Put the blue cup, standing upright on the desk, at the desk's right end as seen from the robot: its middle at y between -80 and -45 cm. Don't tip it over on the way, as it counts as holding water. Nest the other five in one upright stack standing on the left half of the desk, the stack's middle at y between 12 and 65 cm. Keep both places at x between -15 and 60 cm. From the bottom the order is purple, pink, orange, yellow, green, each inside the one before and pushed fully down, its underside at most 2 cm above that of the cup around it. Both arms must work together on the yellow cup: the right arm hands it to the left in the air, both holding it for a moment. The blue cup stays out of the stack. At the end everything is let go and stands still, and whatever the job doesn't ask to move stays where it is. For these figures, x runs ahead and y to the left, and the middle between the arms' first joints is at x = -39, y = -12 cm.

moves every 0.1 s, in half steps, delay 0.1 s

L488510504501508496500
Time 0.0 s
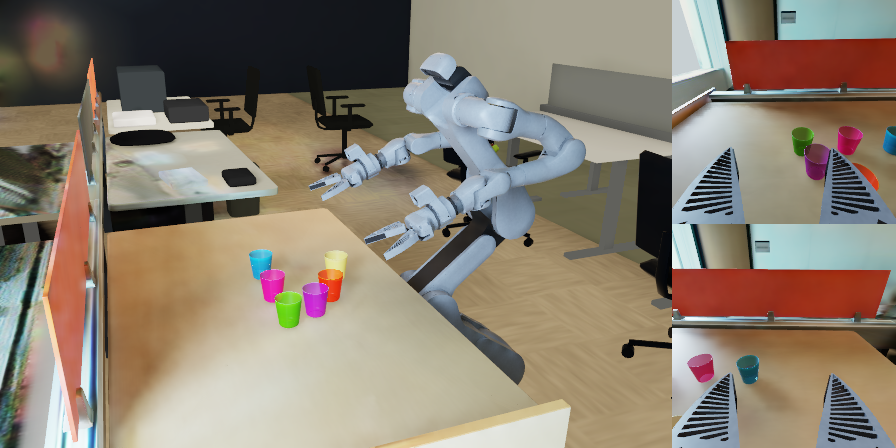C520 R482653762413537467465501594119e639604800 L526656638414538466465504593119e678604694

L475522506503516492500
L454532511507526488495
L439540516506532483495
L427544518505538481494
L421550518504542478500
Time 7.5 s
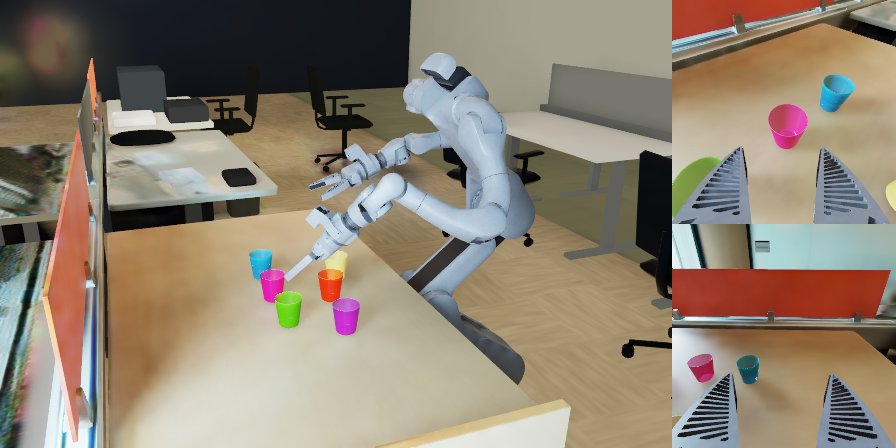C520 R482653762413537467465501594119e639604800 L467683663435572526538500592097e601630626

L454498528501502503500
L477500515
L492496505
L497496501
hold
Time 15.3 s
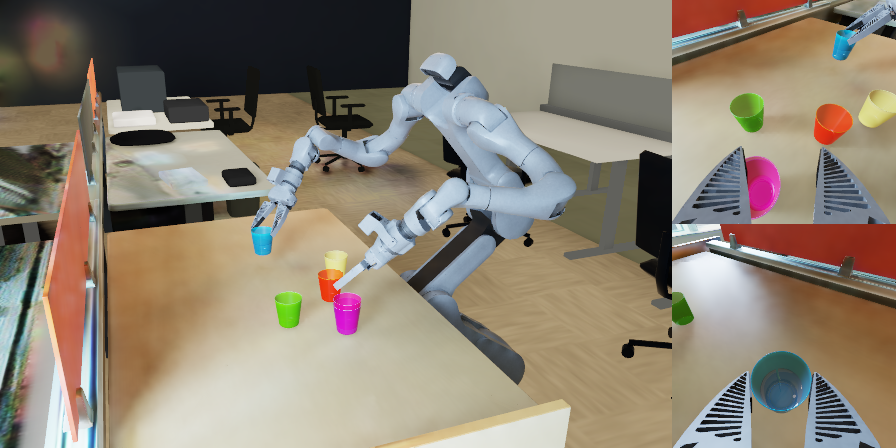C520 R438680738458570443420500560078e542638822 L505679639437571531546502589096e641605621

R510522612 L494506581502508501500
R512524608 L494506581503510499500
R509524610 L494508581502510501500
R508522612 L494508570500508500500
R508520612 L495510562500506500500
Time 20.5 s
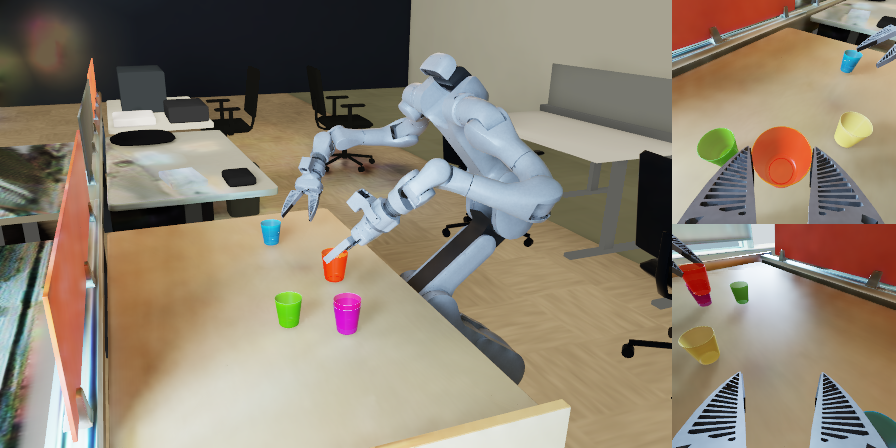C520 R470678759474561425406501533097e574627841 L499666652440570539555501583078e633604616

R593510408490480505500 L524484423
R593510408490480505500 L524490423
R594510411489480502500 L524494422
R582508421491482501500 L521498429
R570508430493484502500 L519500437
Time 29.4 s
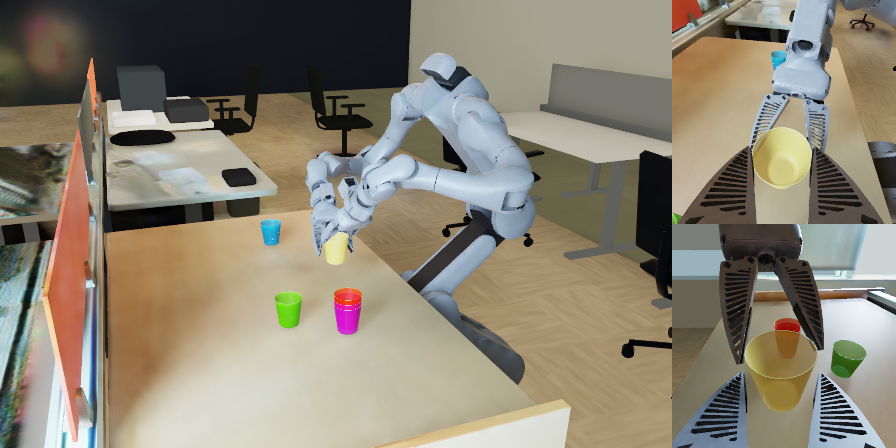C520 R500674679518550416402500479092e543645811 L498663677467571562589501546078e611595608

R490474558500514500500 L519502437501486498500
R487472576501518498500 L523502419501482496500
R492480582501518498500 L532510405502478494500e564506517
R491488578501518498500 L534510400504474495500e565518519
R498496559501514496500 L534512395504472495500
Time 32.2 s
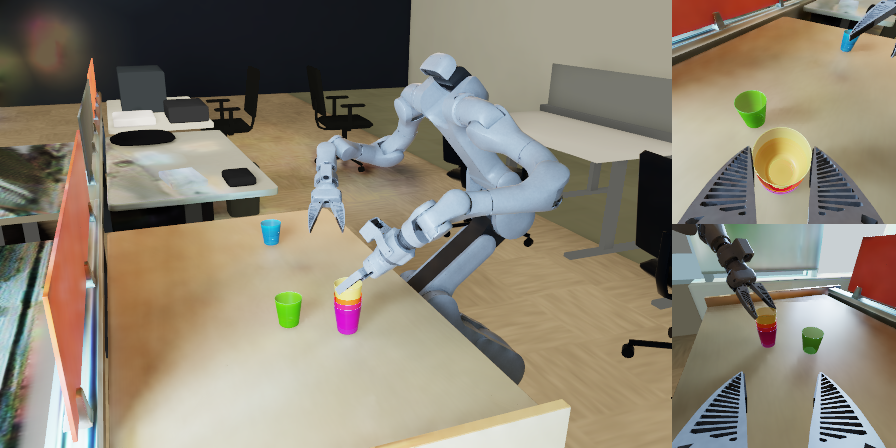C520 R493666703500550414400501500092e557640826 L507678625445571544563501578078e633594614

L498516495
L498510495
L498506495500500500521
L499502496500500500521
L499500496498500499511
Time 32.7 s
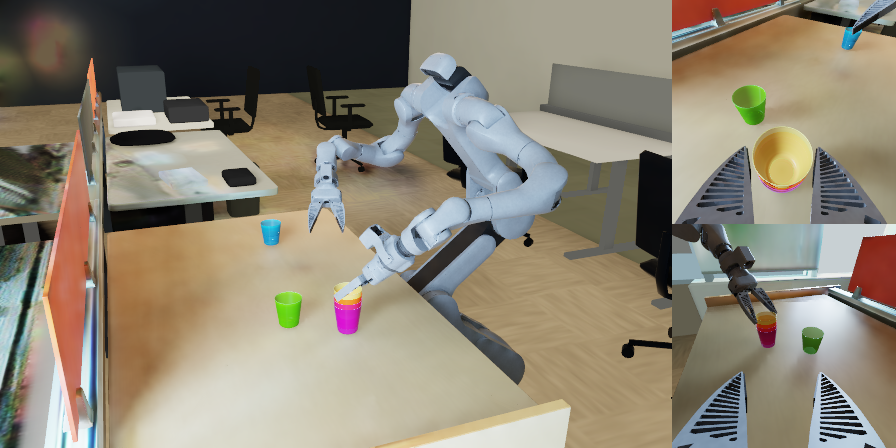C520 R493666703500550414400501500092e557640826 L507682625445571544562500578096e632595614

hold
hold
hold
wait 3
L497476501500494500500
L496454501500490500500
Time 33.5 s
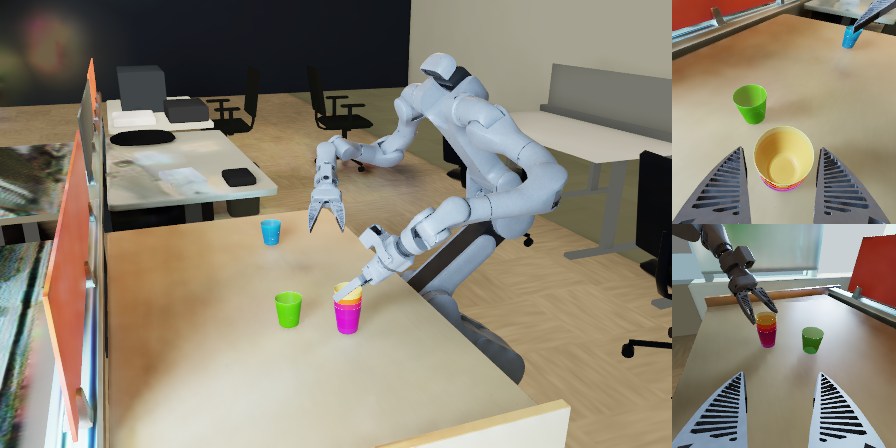C520 R493666703500550414400501500092e557640826 L506680624444571543562501579097e632595614

L473448516503482499500
L448444521503476499500
L415486524502472501500
L389530526502470501500
L391536518499472502500
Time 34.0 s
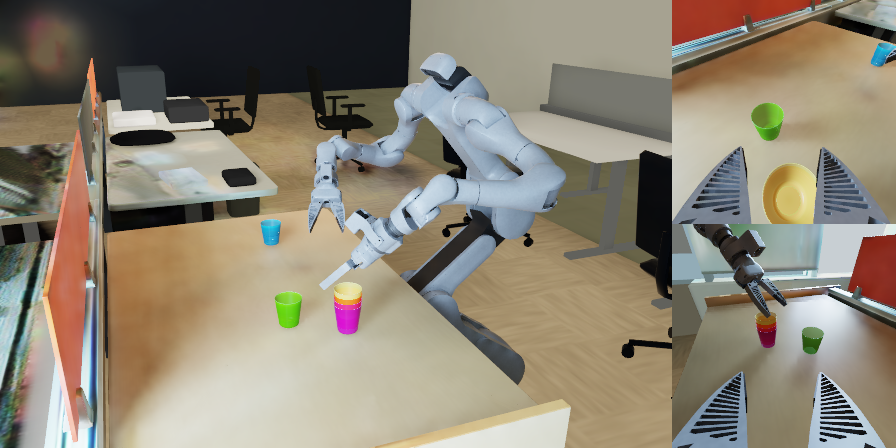C520 R493666703500550414400501500092e557640826 L494676628438572531545500589097e630597613

L397522509498476506500
L421516512501482504500
L441508510502486505500e461554514
L469502508503492503500e481534510
L490500505
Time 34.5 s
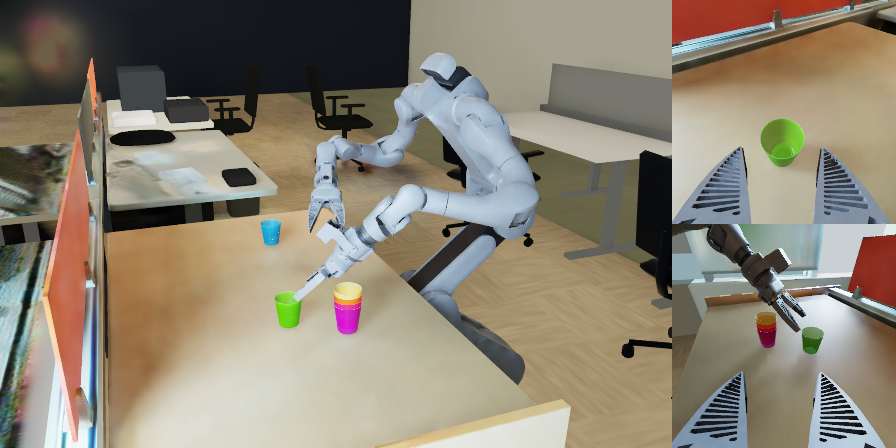C520 R493666703500550414400501500092e557640826 L475683631432571519529501596097e616609613

hold
hold
L500504500
L500504500
hold
hold
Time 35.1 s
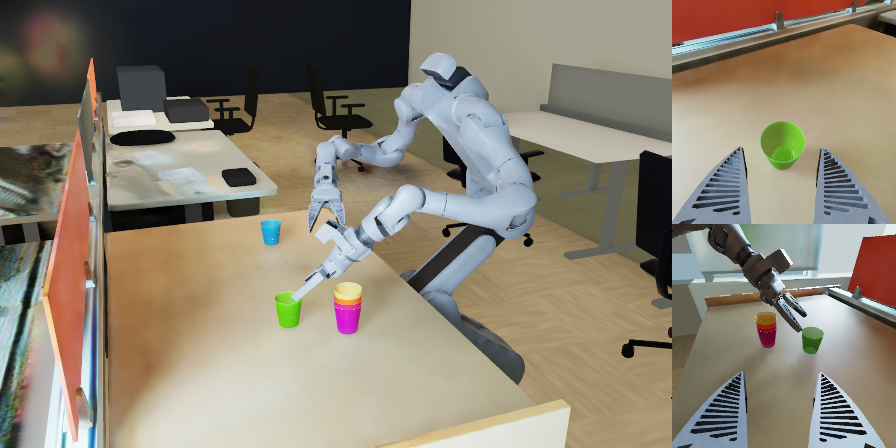C520 R493666703500550414400501500092e557640826 L475683631432571519528501596097e615611614

hold
L490512505
L478524507
L466526507
L459526507
L462520505
L466514500
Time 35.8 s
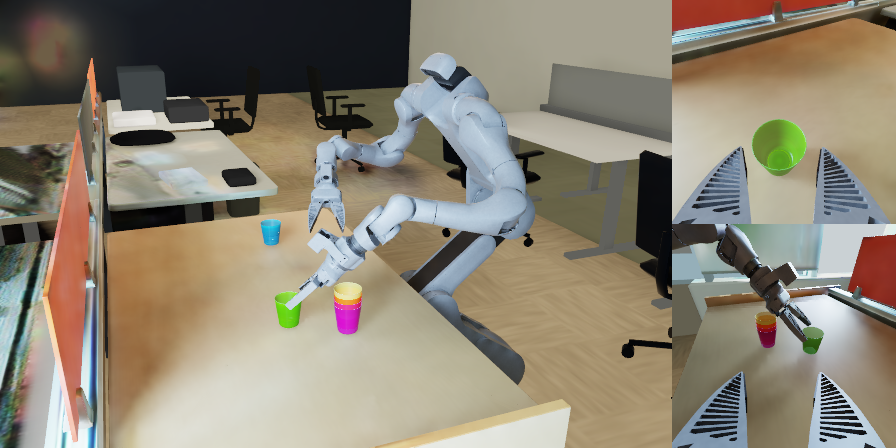C520 R493666703500550414400501500092e557640826 L469692634433572520528500596097e609614614

L477506500499500502495
L487500500499500502495
L494498500499500502494
L496498499500500500494
L498498499500500500494
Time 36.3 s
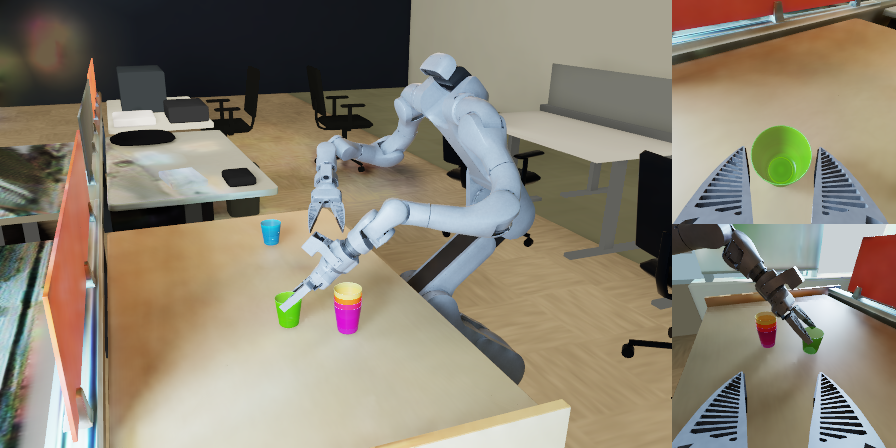C520 R493666703500550414400501500092e557640826 L466693634432571519528500596089e606616615

L500500500500500500494
L500502500500500500494
L500500500500500500494
L500500500500500500494
L500500500500500500495
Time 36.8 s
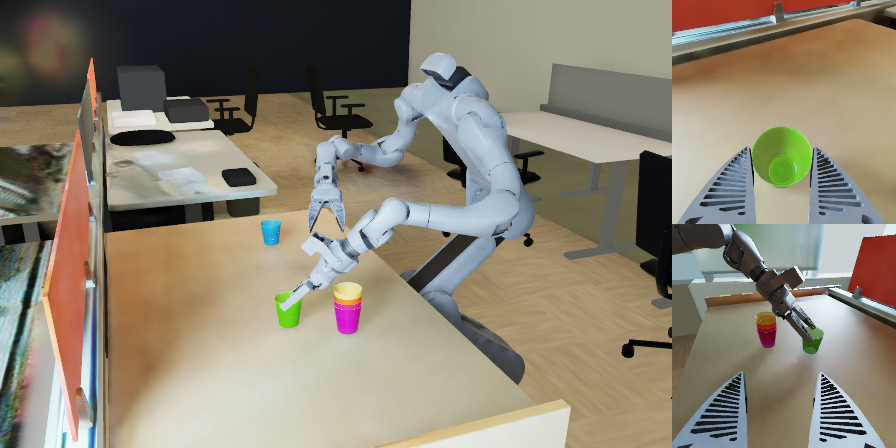C520 R493666703500550414400501500092e557640826 L465693634432571519528501596079e606616615

L501480498500500500495
L503458499500500500507
L512430502
L520412499
L540406495
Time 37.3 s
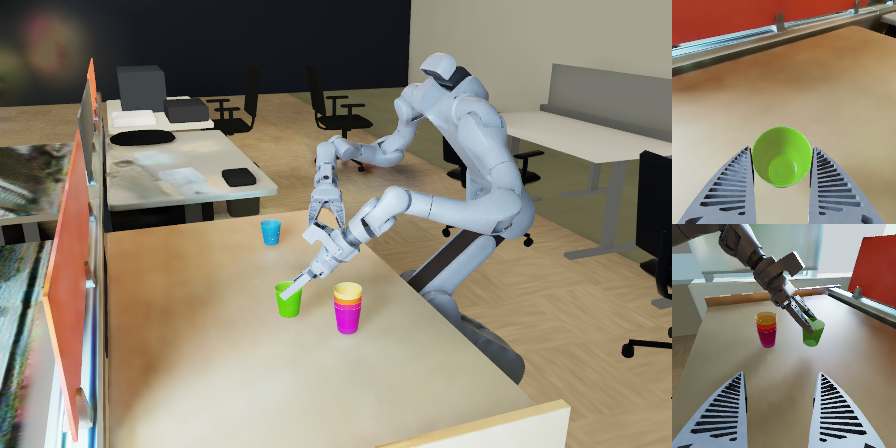C520 R493666703500550414400501500092e557640826 L466682633432571519528501596079e608613614

L558404493
L575416493
L585426495
L602456494e592446506
L617480494e610450519
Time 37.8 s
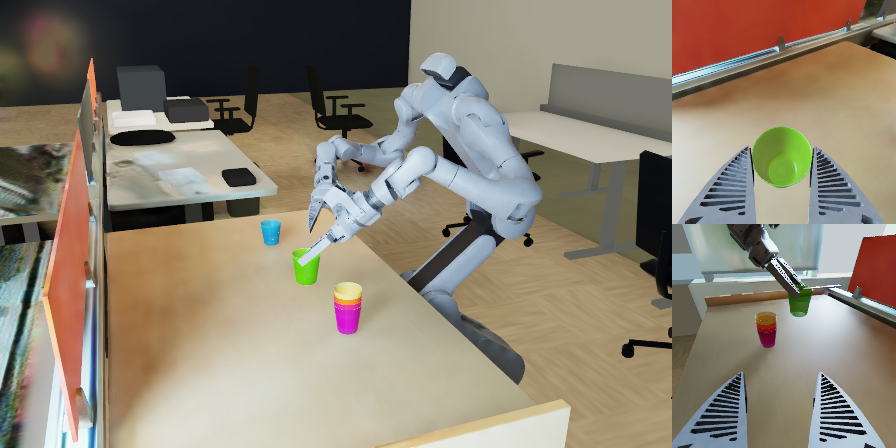C520 R493666703500550414400501500092e557640826 L481655628430569518527502596079e621604613

L616514497500504494500
L608530501503504492500
L582526502504502495500
L559518502
L528510504e528486512
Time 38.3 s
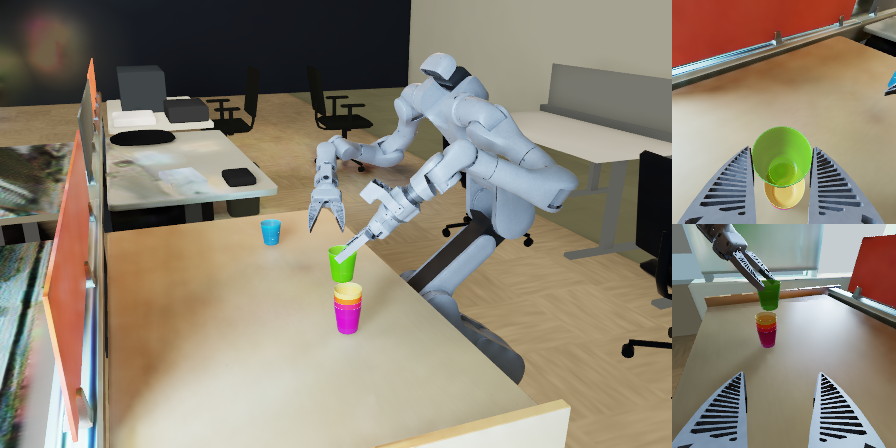C520 R493666703500550414400501500092e557640826 L505654625432571519528501596079e643598619

L509506505e510486502
L502502507
hold
L499498504
L499496504
hold
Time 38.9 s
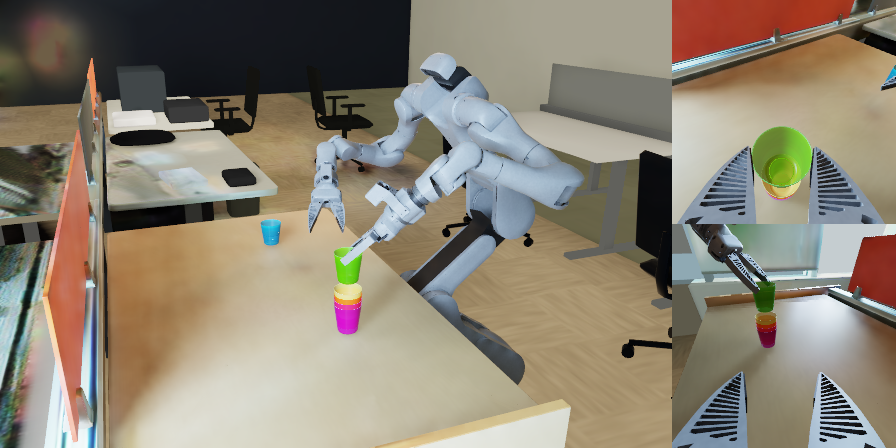C520 R493666703500550414400501500092e557640826 L507655625432571520528501596079e646597621

hold
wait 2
L500520500
L501538498
L502564494
L502580494
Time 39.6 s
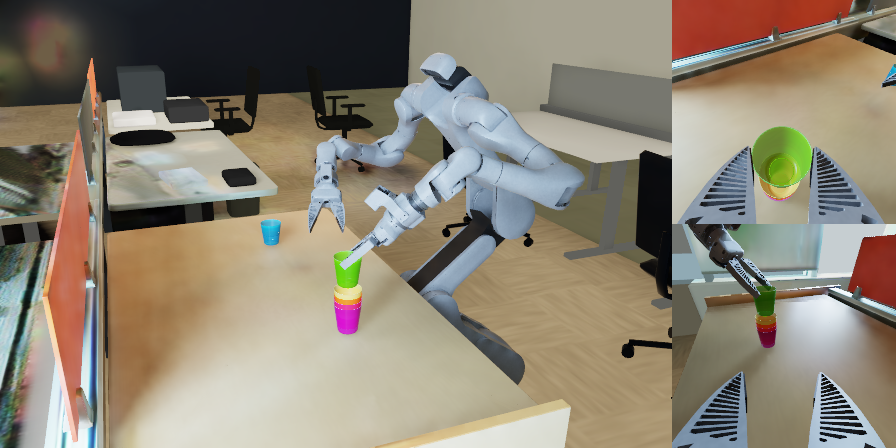C520 R493666703500550414400501500092e557640826 L507660626432571520529500596079e646597621

L501574496
L501562496
L502544494
L502532494
L499520496
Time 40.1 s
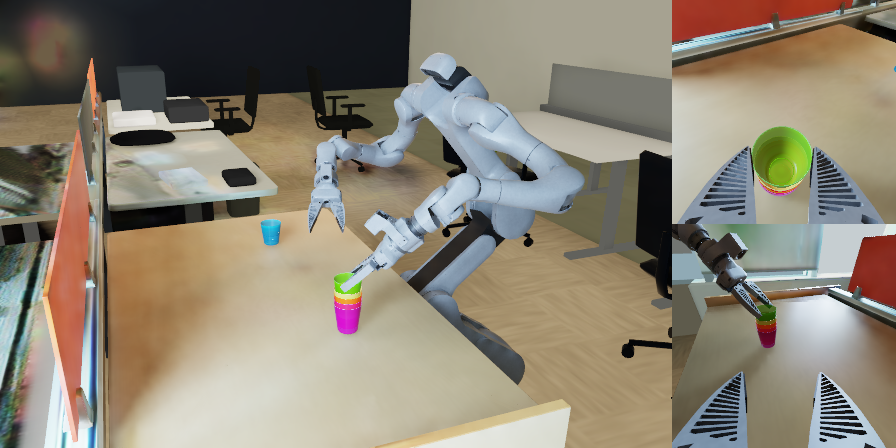C520 R493666703500550414400501500092e557640826 L507675626432571520529500596079e647600622

L499514496
L499508496498500499520
L499504496498500499520
L499502496498500499511
L501502496
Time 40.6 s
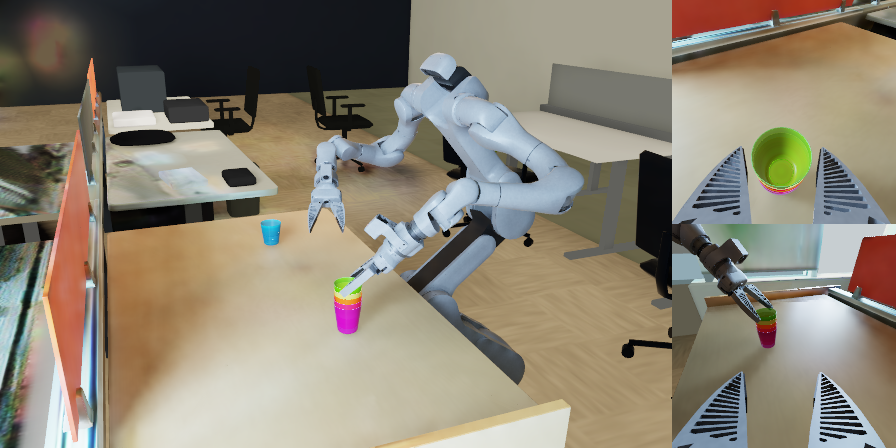C520 R493666703500550414400501500092e557640826 L507678626432571520529500596096e646600622

L501502496
L501502496
hold
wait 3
L511480498
L521460495
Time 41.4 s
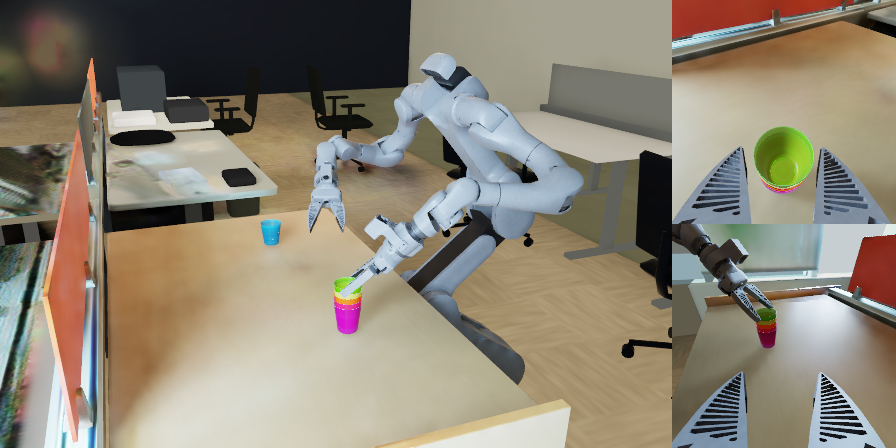C520 R493666703500550414400501500092e557640826 L507677625432571519529501596097e647600622

L544446495
L564438493
L560460498
L549482501
L527492501
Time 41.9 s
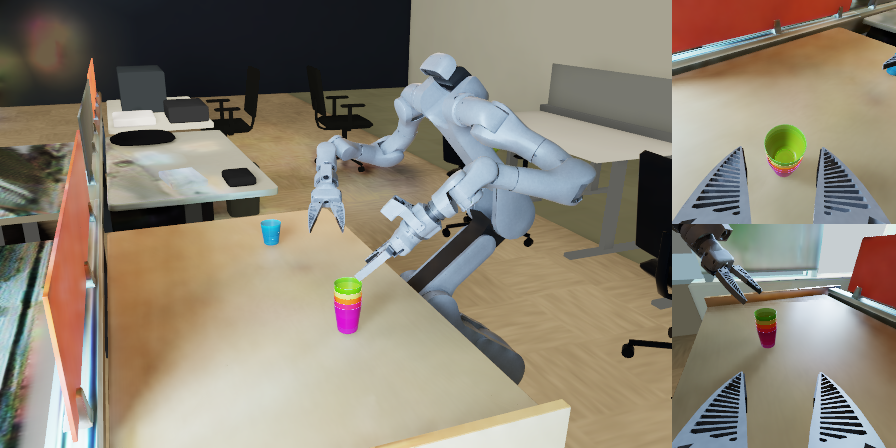C520 R493666703500550414400501500092e557640826 L519663621432571519529501596097e656596627

L510500502
hold
hold
hold
hold
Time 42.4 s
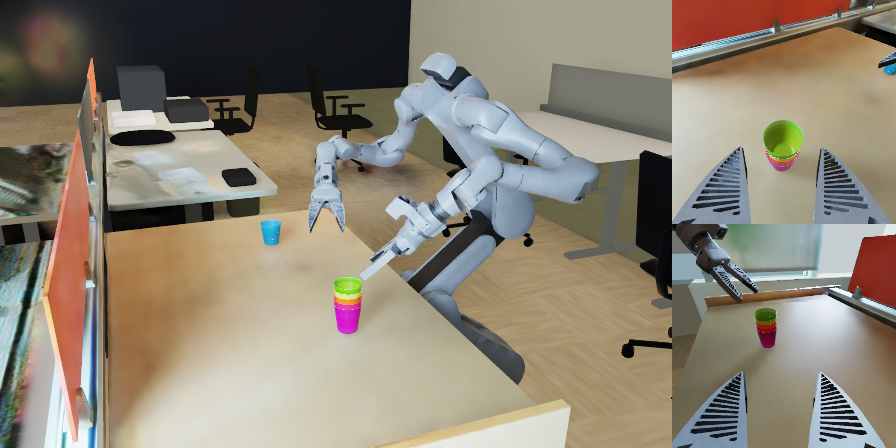C520 R493666703500550414400501500092e557640826 L520663621433571520529501596097e658595628

hold
hold
hold
hold
hold
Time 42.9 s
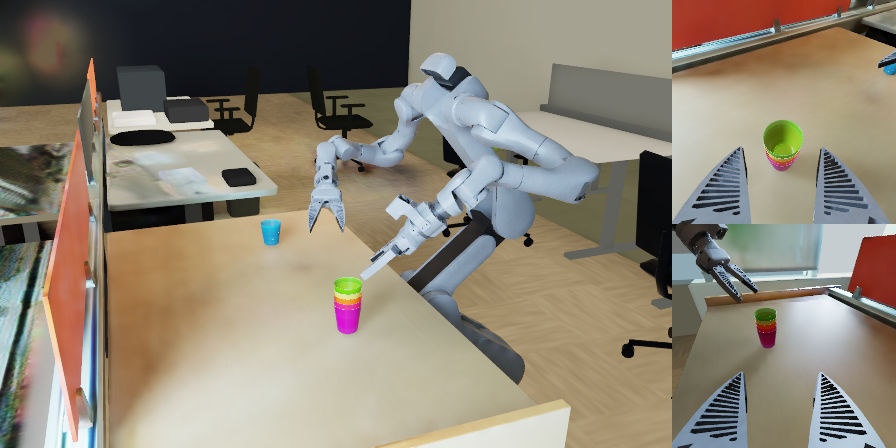C520 R493666703500550414400501500092e557640826 L520663621433571520529501596097e658595628

hold
hold
hold
hold
hold
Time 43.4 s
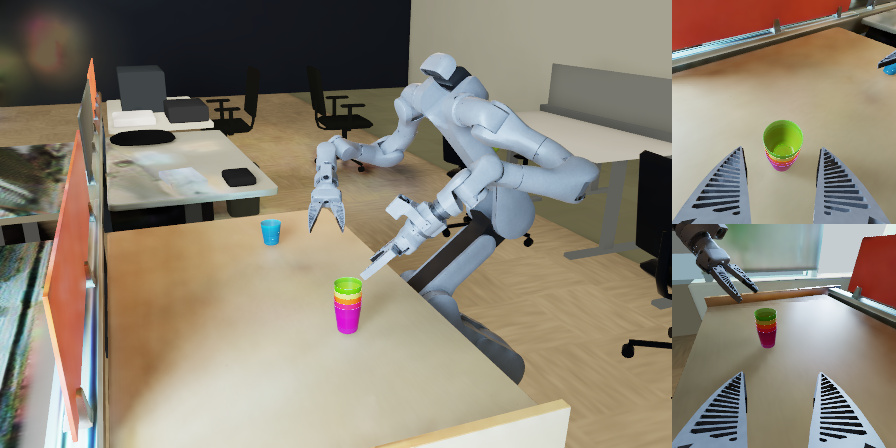C520 R493666703500550414400501500092e557640826 L520663621433571520529501596097e658595628

done
